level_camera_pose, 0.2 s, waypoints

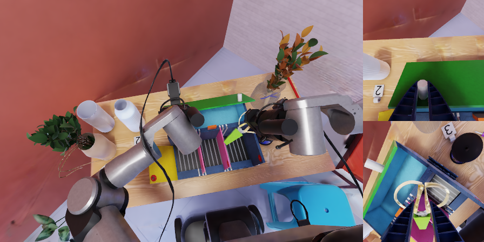R 225 635 227, -6 93 35, 67 30 -68, 29. L -58 642 309, -10 79 60, 99 0 16, 16. Camera 895, -5 93 37, 100 5 0
R556659307494593535567530432029 L486660327490579560599500516016

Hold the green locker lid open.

R556659307494593535567530432000 L485658330490582556599500516010
